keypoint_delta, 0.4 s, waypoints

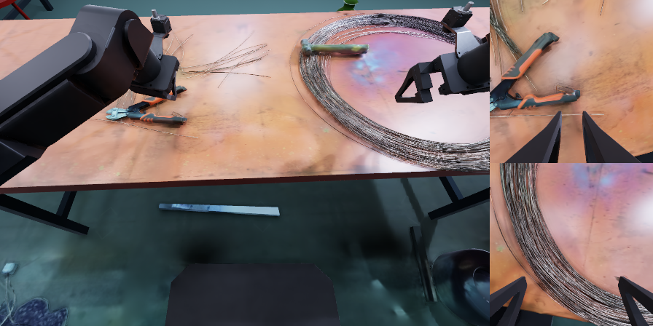R 360 311 343, -9 91 40, 98 0 22, 99. L -165 330 361, 9 94 32, 97 -1 -26, 22. Base. Camera 429, 0 87 50, 100 0 0

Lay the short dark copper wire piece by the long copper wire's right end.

R500500500 L500500500505500498496500501 B519500500
